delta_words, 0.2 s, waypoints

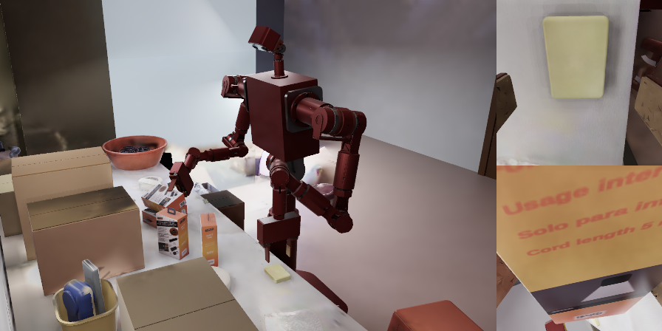R -317 778 1755, -22 38 -90, 27 91 32, 73. L 102 807 1324, 0 100 0, 90 0 43, 74. Base. Head 0 60. Camera 889, 0 34 94, 100 0 0

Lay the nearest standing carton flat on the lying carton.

R right 14 down 1 away 15 tipaway 0 open 1 L right 0 tipaway 0 B500500500 E500500
